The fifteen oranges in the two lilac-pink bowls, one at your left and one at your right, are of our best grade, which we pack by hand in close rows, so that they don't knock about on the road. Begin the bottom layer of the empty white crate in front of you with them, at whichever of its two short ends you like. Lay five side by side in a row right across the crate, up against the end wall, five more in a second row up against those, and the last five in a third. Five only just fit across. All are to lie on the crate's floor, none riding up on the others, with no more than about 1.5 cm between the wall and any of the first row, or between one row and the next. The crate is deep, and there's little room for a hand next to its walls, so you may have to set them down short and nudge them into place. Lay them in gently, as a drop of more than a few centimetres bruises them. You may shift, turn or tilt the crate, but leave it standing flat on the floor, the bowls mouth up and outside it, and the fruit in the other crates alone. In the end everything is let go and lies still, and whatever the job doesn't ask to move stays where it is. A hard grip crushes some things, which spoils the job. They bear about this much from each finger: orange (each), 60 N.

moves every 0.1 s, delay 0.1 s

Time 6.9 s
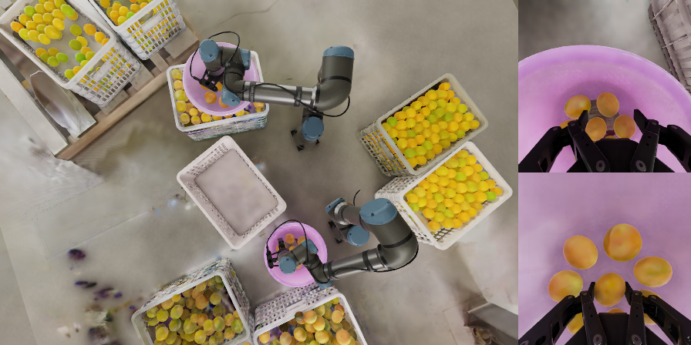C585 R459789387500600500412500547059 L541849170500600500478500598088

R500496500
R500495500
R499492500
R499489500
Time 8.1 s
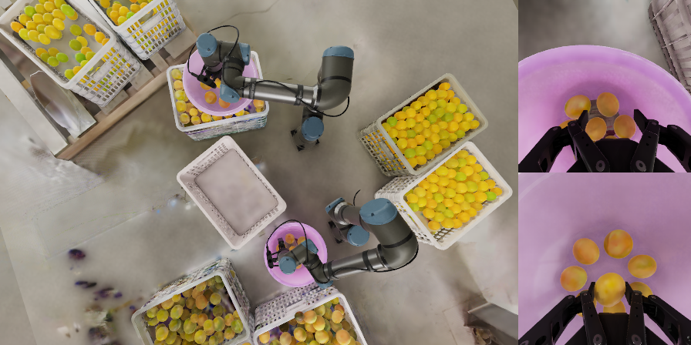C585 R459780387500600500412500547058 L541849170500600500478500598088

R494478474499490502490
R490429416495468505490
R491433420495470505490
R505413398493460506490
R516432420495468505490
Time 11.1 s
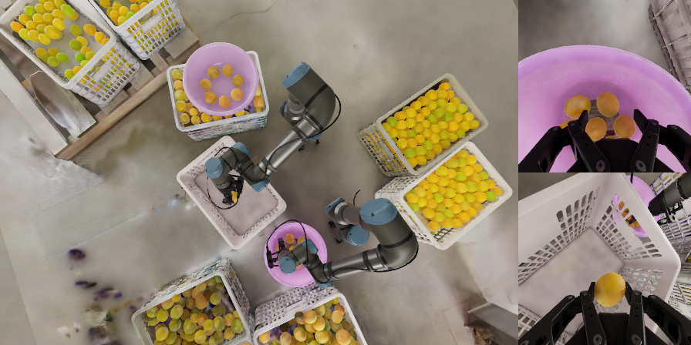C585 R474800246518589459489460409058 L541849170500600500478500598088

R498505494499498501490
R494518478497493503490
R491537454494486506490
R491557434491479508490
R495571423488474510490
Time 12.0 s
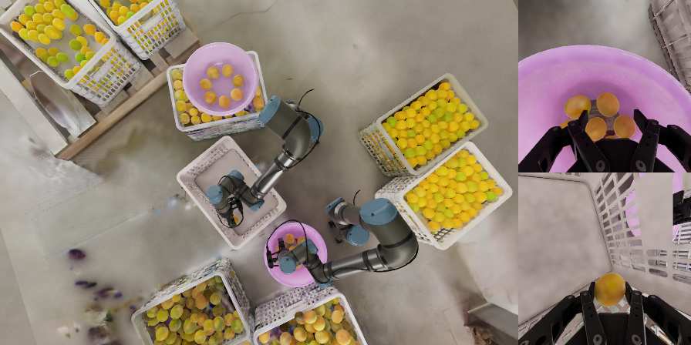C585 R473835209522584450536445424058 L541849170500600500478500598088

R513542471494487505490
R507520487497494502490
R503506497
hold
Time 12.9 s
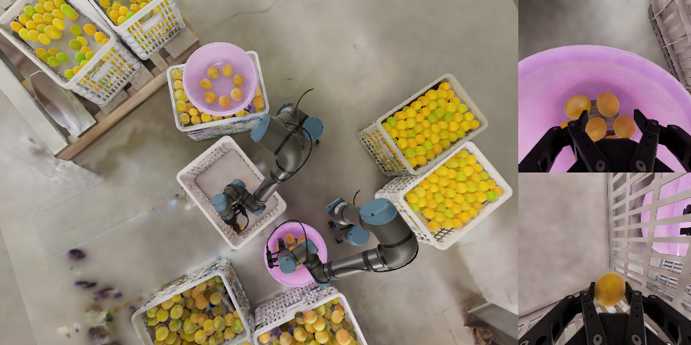C585 R477849199525581447550443435058 L541849170500600500479500598088

R501505497 L501513499499501499483
R503510495 L500511499
R504513493 L500509500
R503513494 L499511500
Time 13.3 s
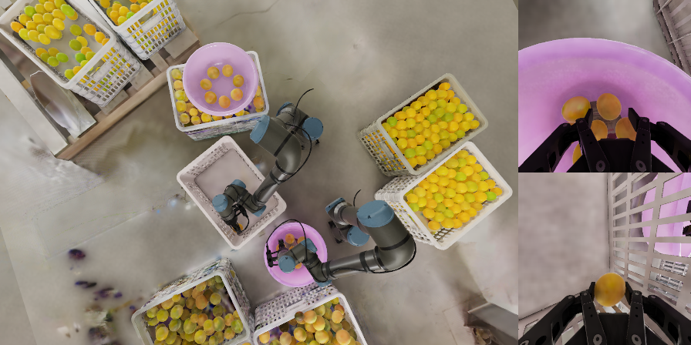C585 R477851198525581447550443435058 L541853170501600500479501598071

R503514494 L500514501
R502512495 L500513501
R502511495 L500512501
R502510496 L500512500
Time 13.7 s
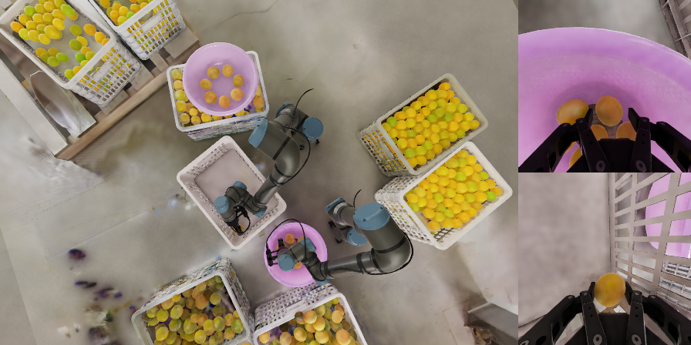C585 R479855196525581447550443435058 L541858170501600500479501598071

R502509496 L500511500
R501507497 L500508501
R500505498 L500504501
R500503499 L501504501
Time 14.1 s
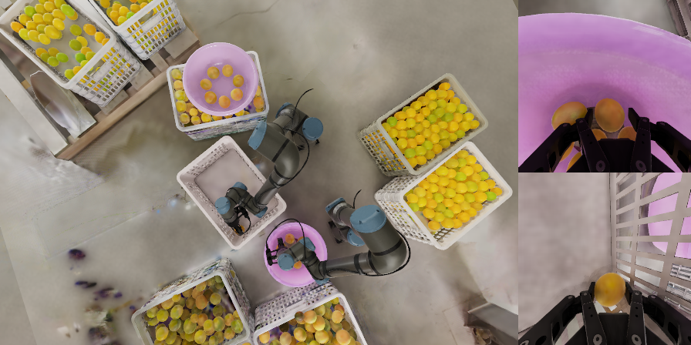C585 R479858195525581447550443435058 L541861170500600499479501598071

R500501499501500501514 L501502500500500500460
R500501499501500501507 L501500500500500500460
R500501500501500500507 L502499500500500500460
L501498500500500500460
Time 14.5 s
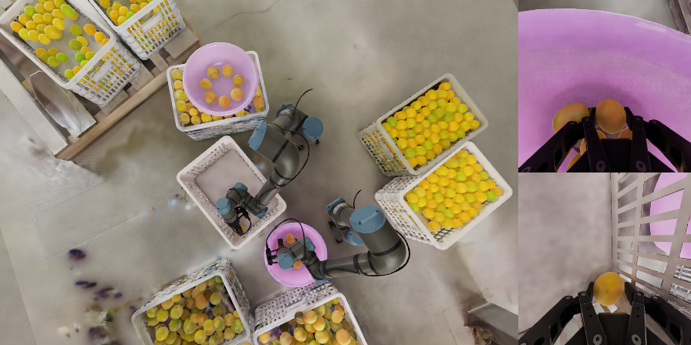C585 R480858195524582448550444435065 L541861170500600499479501598056

L500498500500500500460
L500497500500500500460
L499495500500500500460
L499494500
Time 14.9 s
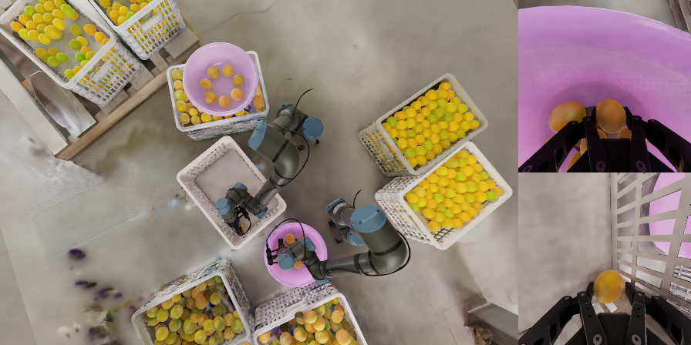C585 R480858195525582448550443435065 L541861170501600500479500598054

R498496503 L499491500
R496491506 L499488500
R495486508 L499485500
R496485508 L499485499
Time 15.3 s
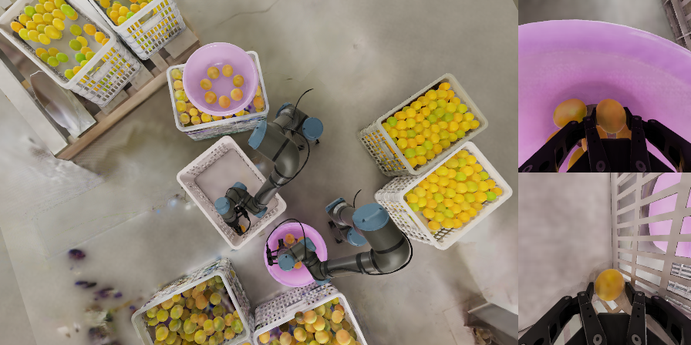C585 R479857196525582448550444434065 L541858170501600500479500598053

R496486508 L499485500
R496487508 L499485500
R498491505 L499490500
R500495502 L499495500
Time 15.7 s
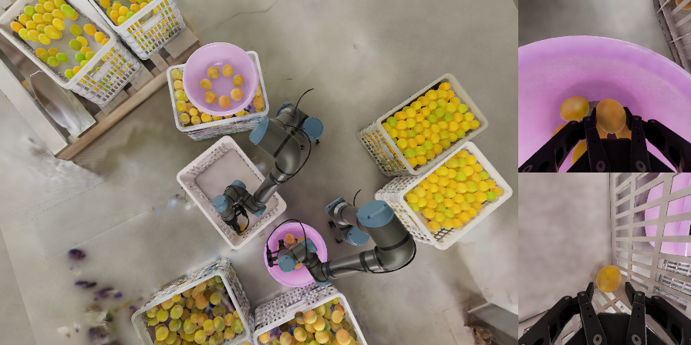C585 R477852198524582448550444434065 L541853170501600500479500598053

hold
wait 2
R496490507500500501500
R487467524502501504500
R476437550505502507500
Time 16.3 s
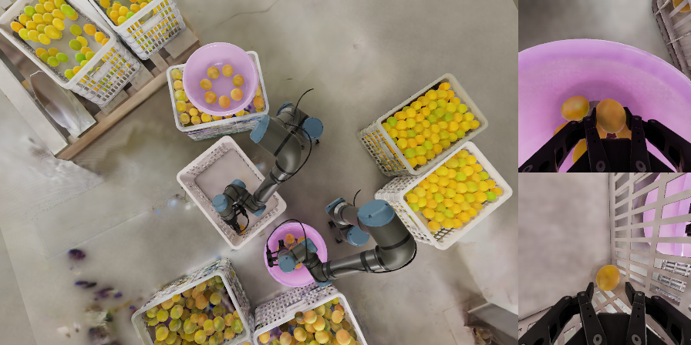C585 R476849200524582448550444434065 L541852170501600500479501598053

R473415572507502509500
R478411584508501510500
R488423580507501508500
R495448559505501506500
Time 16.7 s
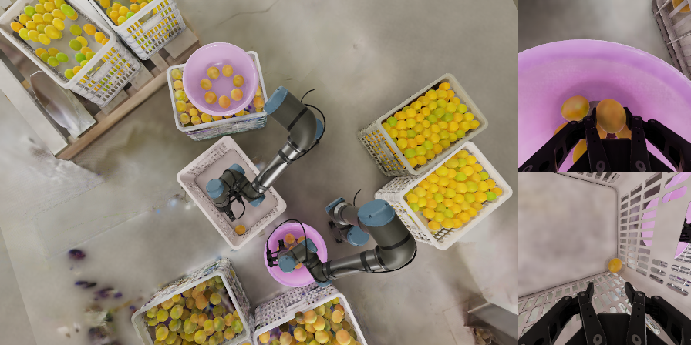C585 R468821225514588455555455429065 L541852170501600500479501598053

R499476529502501502500
R499495508
hold
hold
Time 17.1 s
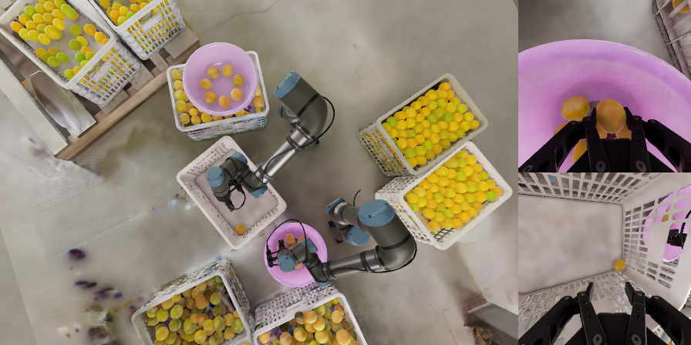C585 R467812236511590457555459428065 L541852170501600500479501598053

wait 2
R493493510501500502500
R475474538502501505500
R454447581504503510500
R443422624507504514500
R463443592506503511500
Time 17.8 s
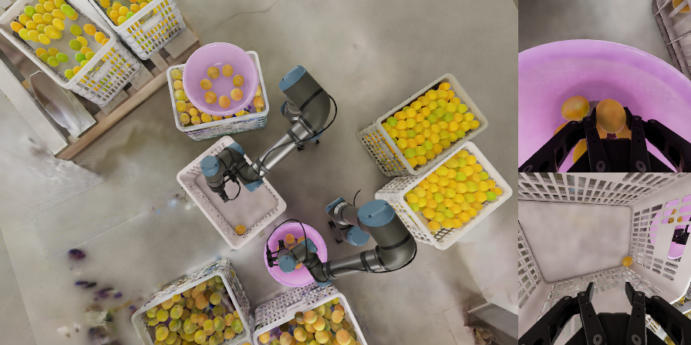C585 R457801253503592460557466425065 L541852170501600500479501598053

R475436610508503511500
R490428631510504510500
R492433618509504509500
R511438612509503508500
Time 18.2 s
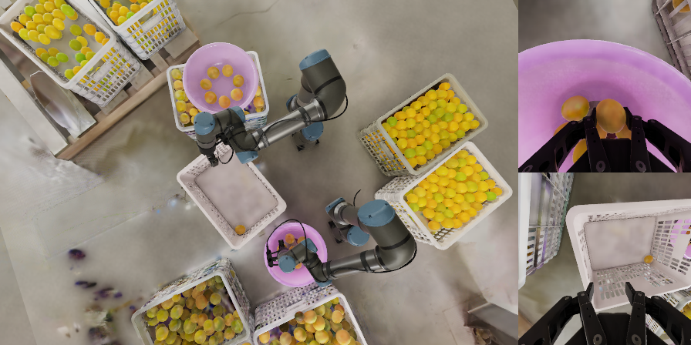C585 R447775297488595471557482420065 L541852170501600500479501598053

R526442608510502507500
R524448597509502506500
R526462569507502503500
R520477543505501501500
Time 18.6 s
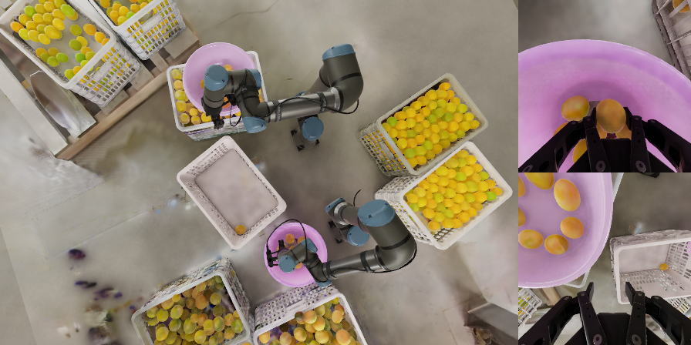C585 R454757332481596481556495417065 L541852170501600500479501598053

R517479537504501502500
R505495509
hold
hold
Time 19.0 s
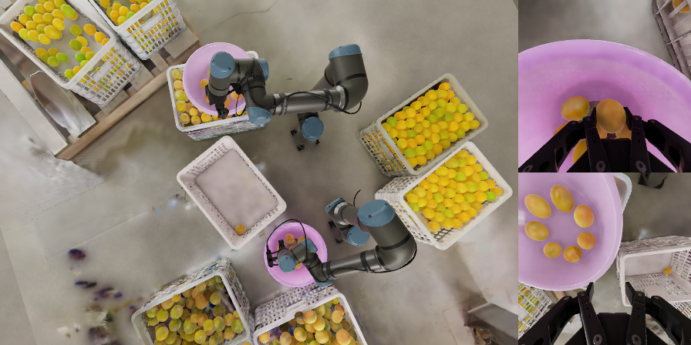C585 R458751342479597485555499416065 L541852170501600500479501598053

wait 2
R502506512501500499500
R508522544505501496500
R520541584509502492500
R536556612511502487500
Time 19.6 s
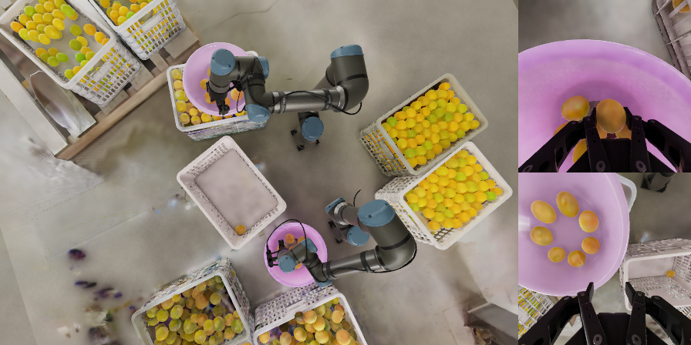C585 R460756351481598489554501416065 L541852170501600500479501598053

R550559615509501485500
R555552599506500486500
R543536565503500490500
R522517530501500495500
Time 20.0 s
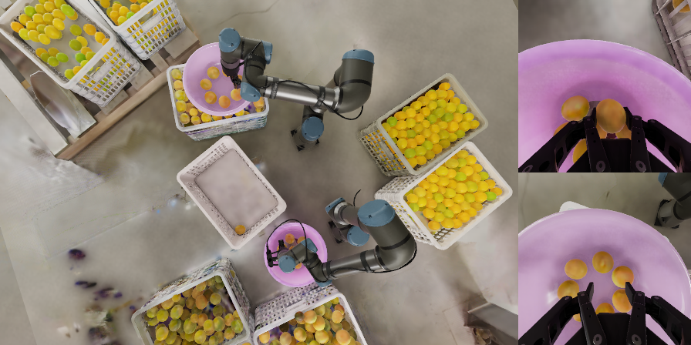C585 R476775388497600499553501415065 L541852170501600500479501598053

R506505507
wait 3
L499498500
L496490500
L492478500500500498490
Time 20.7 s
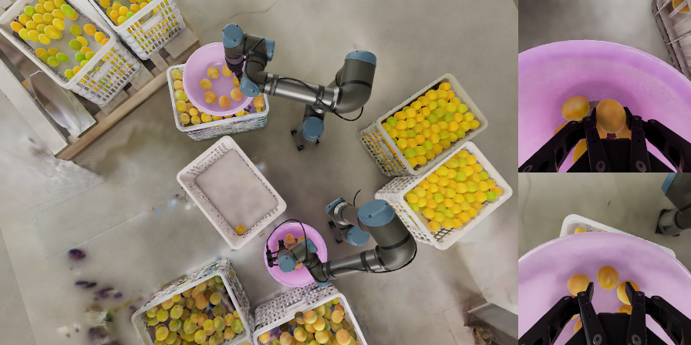C585 R480777393500600500553500415065 L541852170501600500479501598053

L488465502500500496490
L487454504500500495490
L488444507500500495490
L491435510499501495490
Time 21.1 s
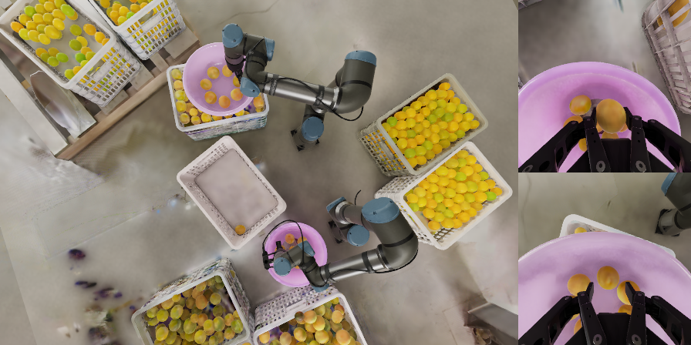C585 R480777393500600500553500415065 L537839171505600500479501598053

L495429514499501494490
L500426517498501494490
L506426519499500494490
L510429520498500495490
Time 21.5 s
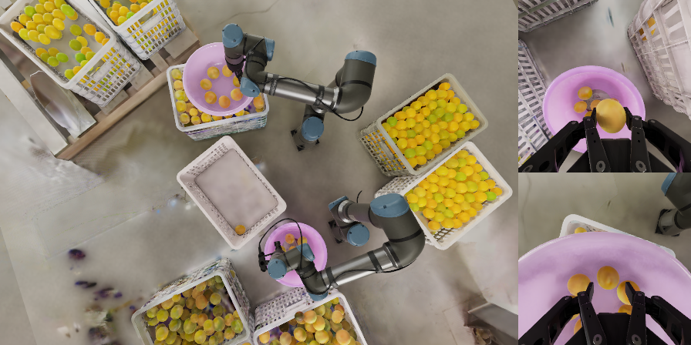C585 R480777393500600500553500415065 L535813176512599498481504598053

L514435519499501495490
L515445517498501496490
L514457513499501497490
L509474509
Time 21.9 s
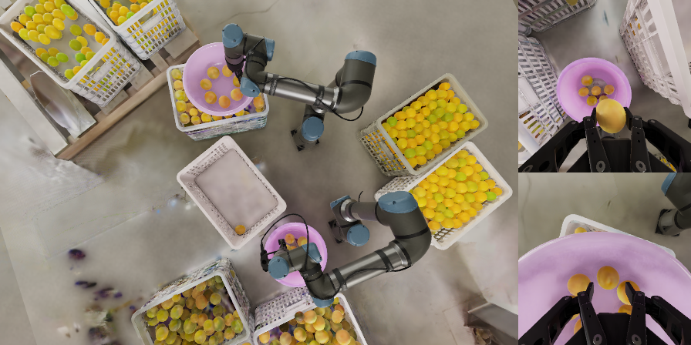C585 R480777393500600500553500415065 L540791182518598496482507598053

L504488504
L501498501
hold
hold
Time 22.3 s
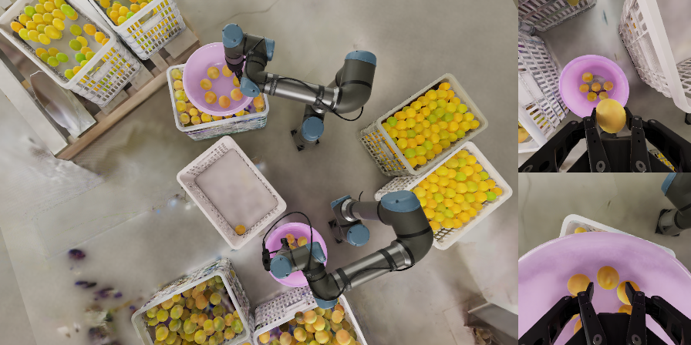C585 R480777393500600500553500415065 L542786184519598496482507598053

hold
L496499505500499498490
L483496519501498495490
L466494540501497492490
L453495561500495489490
L450499579498494486490
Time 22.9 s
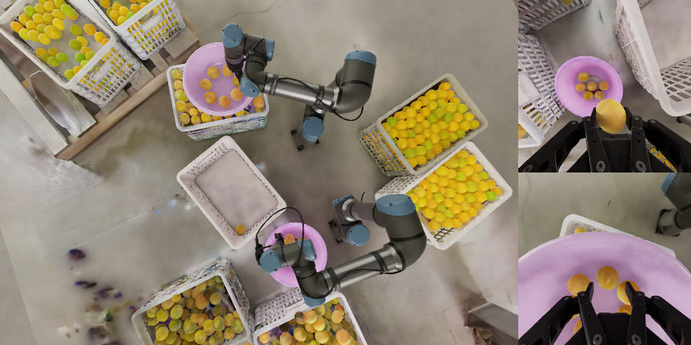C585 R480777393500600500553500415065 L534784193525597497480508598053

L454504589496494485490
L463508590495496485490
L475511578494497488490
L486509554495498492490
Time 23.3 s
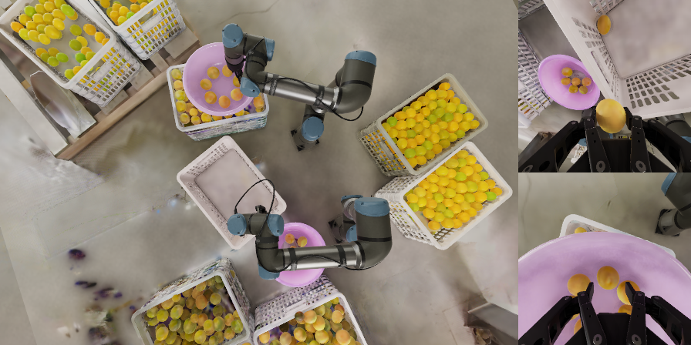C585 R480777393500600500553500415065 L518785223542591495476517596053

L495506525497498496490
L499502506
hold
hold
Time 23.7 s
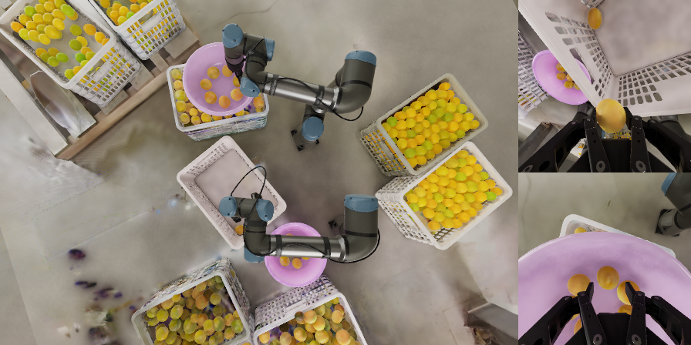C585 R480777393500600500553500415065 L516787233547588493475521594053

hold
L499515502498499499490
L498550506492496495490
L501597511483492491490
L512631514476490488490
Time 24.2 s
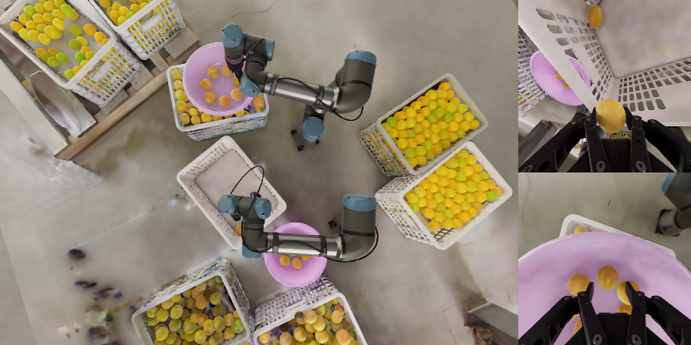C585 R480777393500600500553500415065 L515798234550586489473527592053

L526639513473491489490
L534621509475493491490
L529582505482496495490
L516538502491498498490
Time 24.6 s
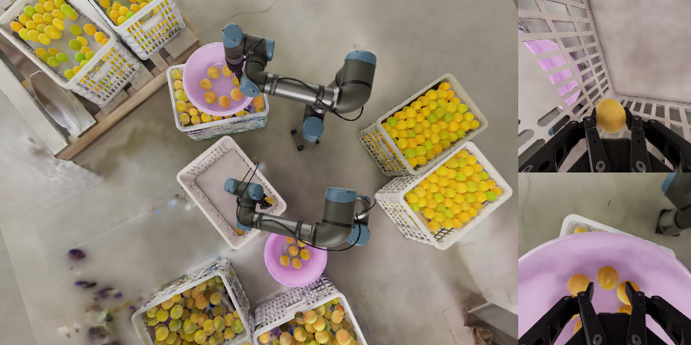C585 R480777393500600500553500415065 L524843238562573471469557576053

L505510501
hold
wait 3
R500506501500500500505
R500512501500500500505
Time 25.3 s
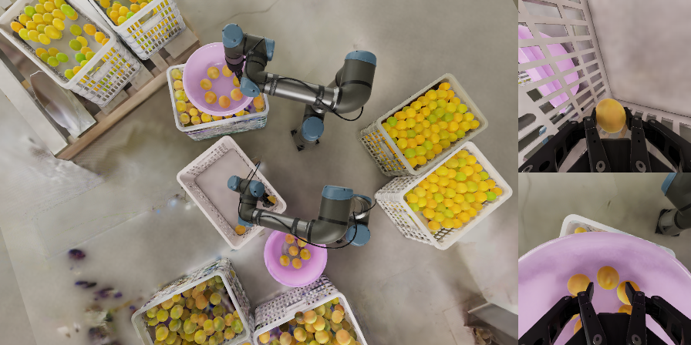C585 R480778393500600500553500415065 L526849238563571468469561573053

R499514501500500500505 L503505498
R499512500 L505511496500501499490
R499510501 L507515495
R500513501 L505514495
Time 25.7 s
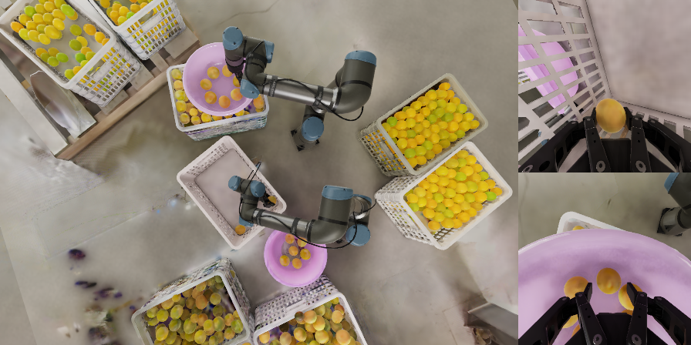C585 R480782393501600500553500415070 L527851238563570467469561573053

R500515501 L506513495
R500513500 L505510496
R500511500 L505510497
R499511500 L505510497
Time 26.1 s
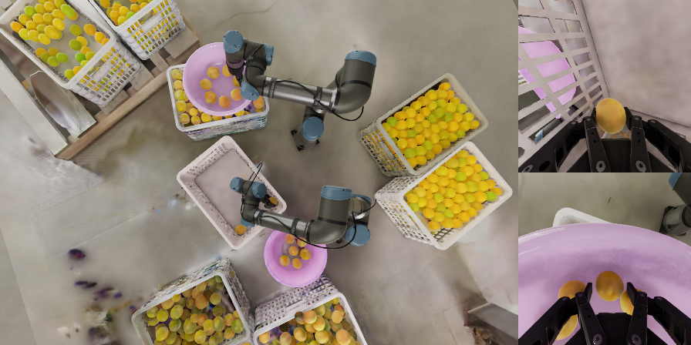C585 R480787393501600500553500415070 L529855236563570467470561573053

R500510500 L505509497
R499507500 L504507498
R500504500 L503504499
R499503500 L502503499
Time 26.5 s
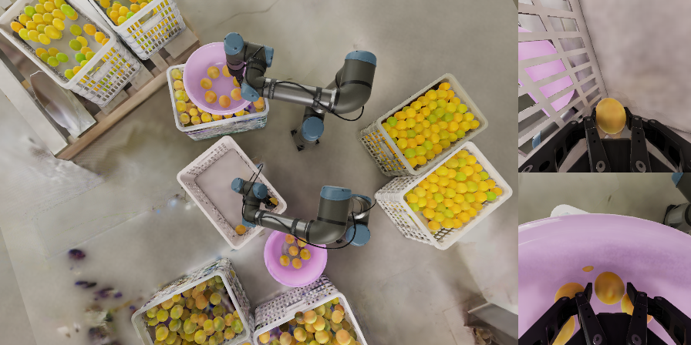C585 R480790393500600500553500415070 L530858235563570467470561573053

R500501500500500500460 L502502500500500500514
R499499500500500501460 L501501500500500500507
R499499500500500501460 L501501500500500500507
R499498500500500500460
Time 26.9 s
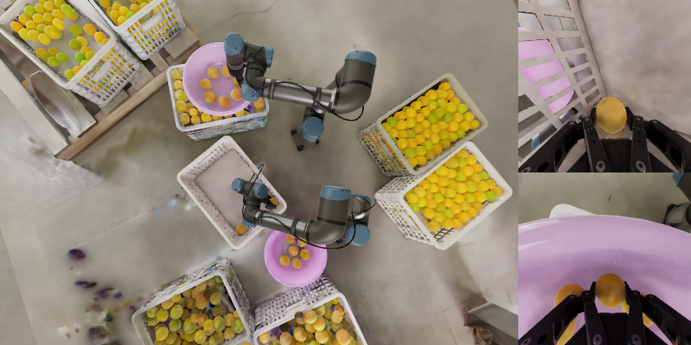C585 R480790393500600500553500415053 L530858235563570467470561573060

R500497499500500500460
R500496499500500500460
R500496499
R499495500
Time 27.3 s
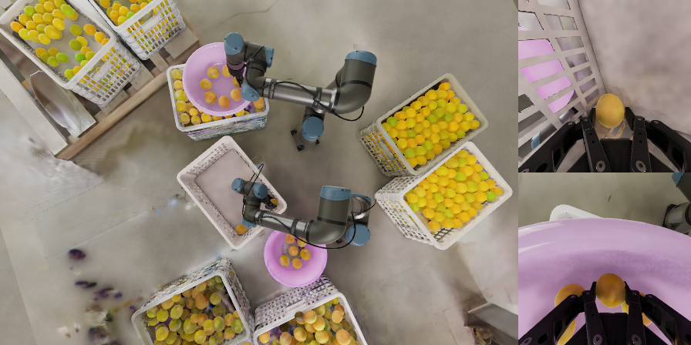C585 R480790393500600500553500415052 L530858235563570467470561573060

R499491500 L497495502
R499487500 L494491504
R500485499 L492488507
R499485499 L492488507
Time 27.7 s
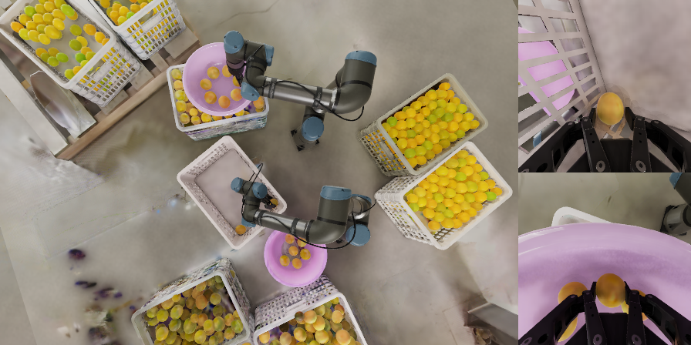C585 R480787393500600500553500415052 L529856236563570467470561573060

R499485500 L492488507
R499485500 L491488507
R500490500 L494493505
R500495500 L497497502
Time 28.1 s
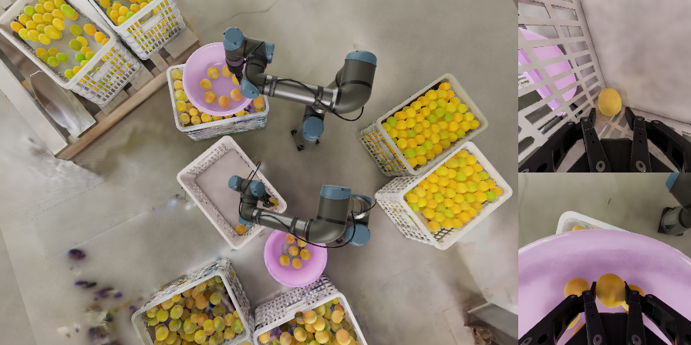C585 R480782393500600500553500415052 L526852238563570467470561573060

hold
hold
L486465495497500505500
L465384483492500517500
L467390485493500516500
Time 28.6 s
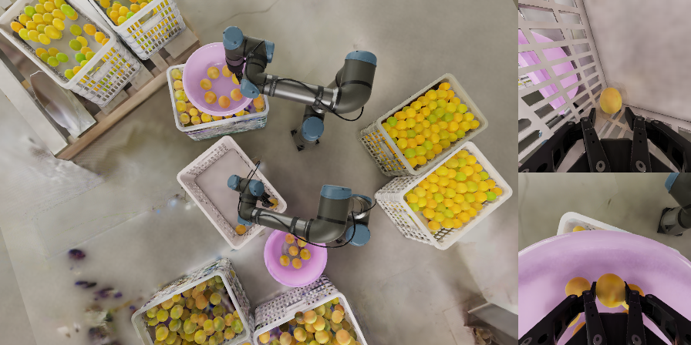C585 R480781393500600500553500415052 L524845238561571465468562572060

L476348476491500523500
L495376478492500518500
L496392481493500516500
L502469494498500504500
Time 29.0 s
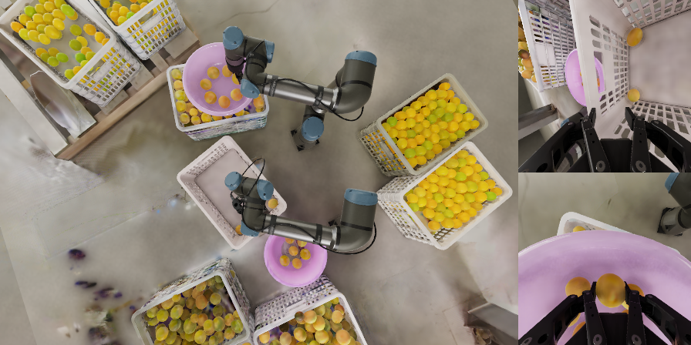C585 R480781393500600500553500415052 L516795230541580457452559565060

L500500500
hold
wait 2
L501498490501494504500
L506495467504480513500
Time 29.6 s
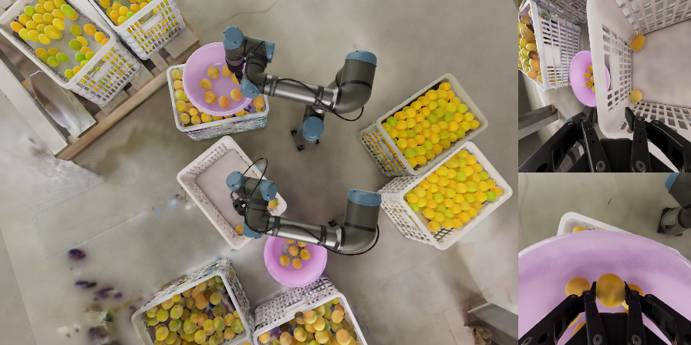C585 R480781393500600500553500415051 L516792229540581456451559564060

L513492439508461524500
L521490422510448533500
L524490422509444535500
L524492435507451532500
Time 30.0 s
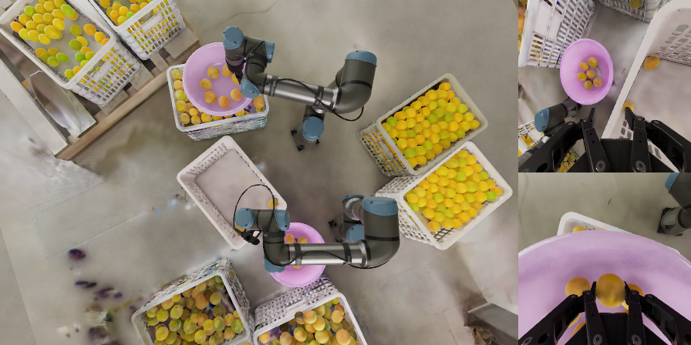C585 R480781393500600500553500415051 L521790208528594481413533535060

L517495457505466522500
L509498480502484510500
L502500495500496502500
hold
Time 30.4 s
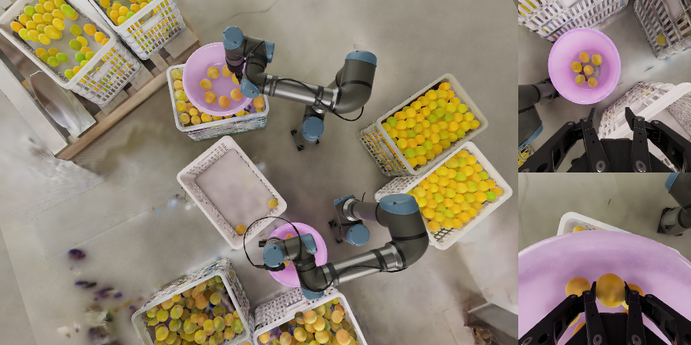C585 R480781393500600500553500415051 L526788194509599494400509499060

hold
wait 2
L501505499501499500500
L503519493501497501500
L507540486501493502500
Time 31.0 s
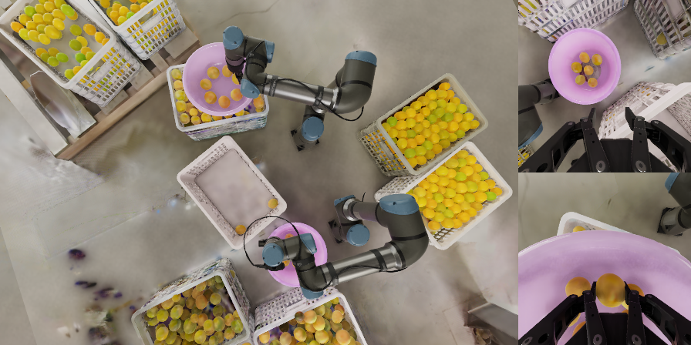C585 R480781393500600500553500415051 L526789194509599494400509499060

L513560479501490503500
L521574477502487503500
L529581477502486504500
L537584481502485504500
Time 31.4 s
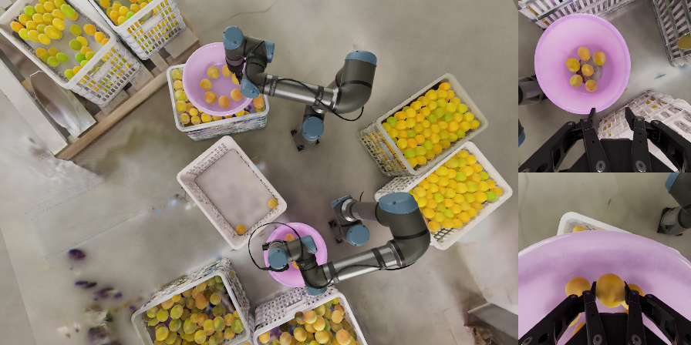C585 R480781393500600500553500415051 L532811187506600497401506487060

L542581487501485504500
L544574493502485504500
L541562498501487503500
L534547501501490503500
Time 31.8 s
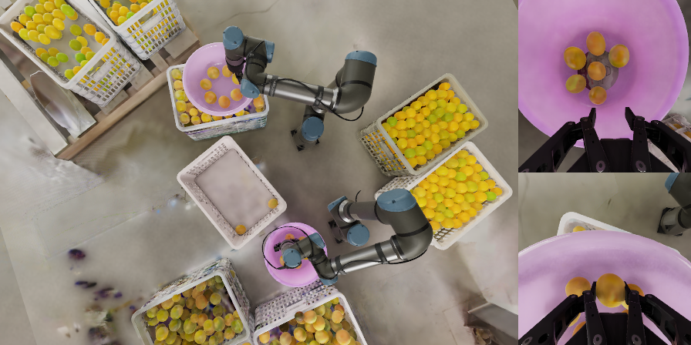C585 R480781393500600500553500415051 L545837183503600499404502471060

L522529502500494502500
L510512501500497501500
L502503500
hold
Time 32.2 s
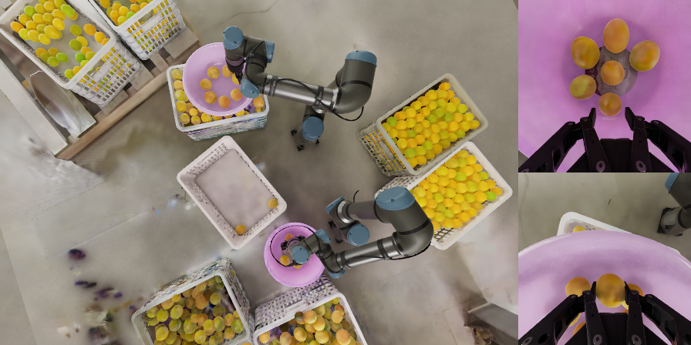C585 R480781393500600500553500415051 L554850183500600500407500462060

hold
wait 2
R490474480499498506490
R476414434496494519490
R478419437496495518490
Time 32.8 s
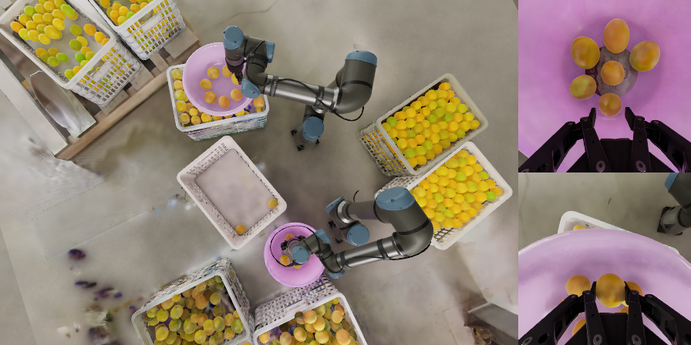C585 R478776389496600499554502416051 L554850183500600500407500462060

R490393416492492522490
R504415432491493517490
R504425441492493515490
R503481484497499504490
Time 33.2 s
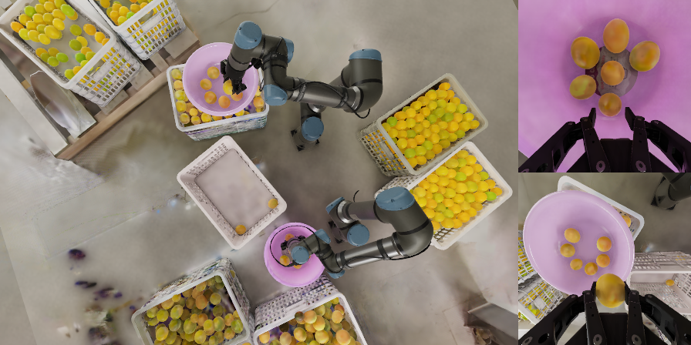C585 R474740362471595488560509421051 L554850183500600500407500462060

hold
hold
hold
hold
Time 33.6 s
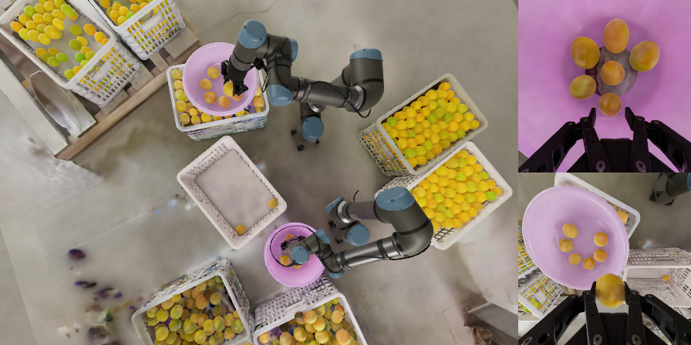C585 R475738360469594487560509421051 L554850183500600500407500462060

R491506491499499499490
R468522465495497497490
R440548424490494493490
R422577378486492489490
R447557408490494492490
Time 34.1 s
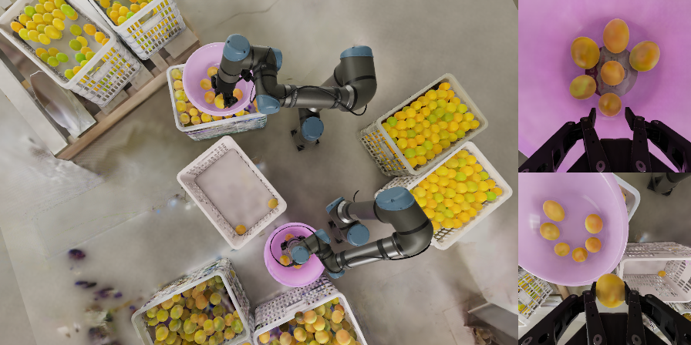C585 R461748343475594478564499423051 L554850183500600500407500462060

R456573383490494489490
R471594352489492484490
R477587365490493485490
R505595360492493483490
